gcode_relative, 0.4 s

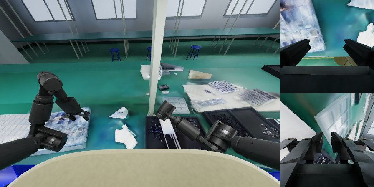R 614 -250 40, 56 -43 -70, 57 -42 71, 19. L 460 414 181, -2 -1 -100, -1 -100 1, 78. Base. Camera 113 -1 746, 73 2 -68, 0 -100 -3

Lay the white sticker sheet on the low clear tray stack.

T1 G91 G1 X-26.1 Y15.0 Z27.3 A0.2 B-0.1 C-0.1 S21.9
